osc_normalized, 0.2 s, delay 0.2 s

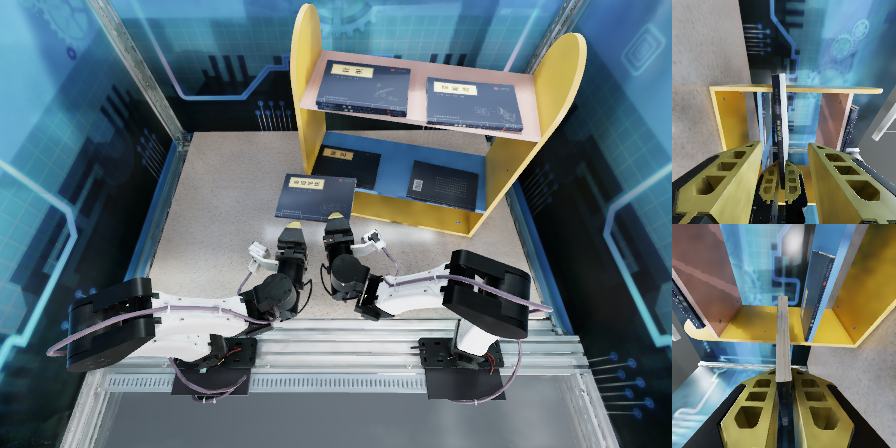R 274 6 209, 99 11 0, 1 -6 -100, 8. L 238 92 211, 100 -9 1, -1 1 100, 44. Camera -113 1 849, 50 0 -86, 0 -100 -1

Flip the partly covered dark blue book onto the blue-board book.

[-0.067, -0.122, 0.126, -0.440, -0.113, -0.010, 1.00, 0.075, 0.027, -0.066, 0.136, 0.127, -0.209, -0.32]
